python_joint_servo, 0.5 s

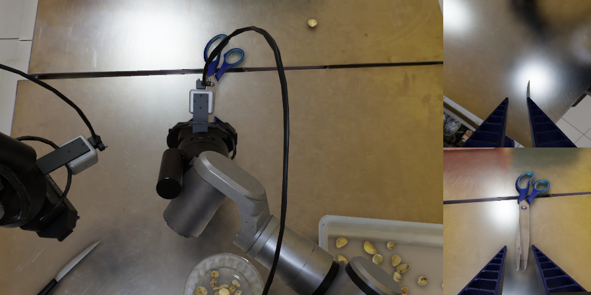R joints -53 -7 43 -73 8 68 -29, 569 4 29, 80 1 -60, 0 -100 -1, 40. L joints -63 84 -49 -122 90 75 84, 350 217 142, 17 -20 -97, -77 -64 0, 30. Camera 145 -7 864, 40 -2 -92, -1 -100 2
right.servo_j([-0.925, -0.120, 0.743, -1.276, 0.146, 1.186, -0.507])
right.gripper.move(0.040)
left.servo_j([-1.098, 1.472, -0.854, -2.126, 1.575, 1.313, 1.459])
left.gripper.move(0.030)

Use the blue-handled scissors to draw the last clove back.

right.servo_j([-0.949, -0.140, 0.786, -1.264, 0.117, 1.185, -0.468])
left.servo_j([-1.096, 1.474, -0.853, -2.126, 1.575, 1.311, 1.460])
left.gripper.move(0.031)
